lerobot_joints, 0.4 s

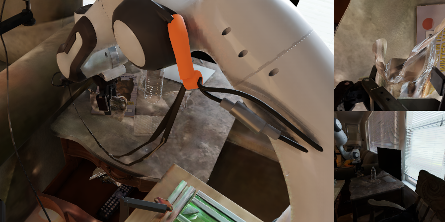R joints 82 62 -14 -85 9 138 130, 617 -237 94, -13 -7 -99, 47 -88 0, 71. Camera 118 309 875, 32 -60 -73, -82 -56 10
{"j1.pos": 82.2, "j2.pos": 62.4, "j3.pos": -13.8, "j4.pos": -84.7, "j5.pos": 8.9, "j6.pos": 138.3, "j7.pos": 130.4, "grip.pos": 84}

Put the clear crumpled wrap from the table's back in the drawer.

{"j1.pos": 83.1, "j2.pos": 58.0, "j3.pos": -14.8, "j4.pos": -91.1, "j5.pos": 8.9, "j6.pos": 139.9, "j7.pos": 131.2, "grip.pos": 37}
